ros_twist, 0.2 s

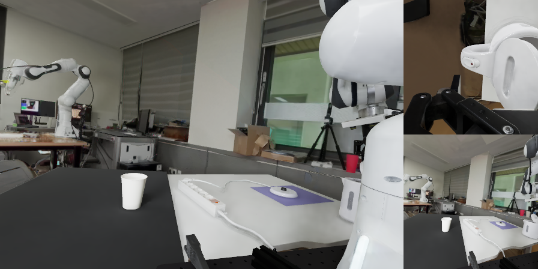R 358 -504 229, -22 -1 -98, 97 10 -22, 87. Camera -168 338 311, 96 -27 -4, -27 -96 10

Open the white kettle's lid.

twist: {linear: {x: -0.034, y: -0.005, z: 0.020}, angular: {x: 0.02, y: -0.12, z: -0.02}}
gripper: {position: 0.088}
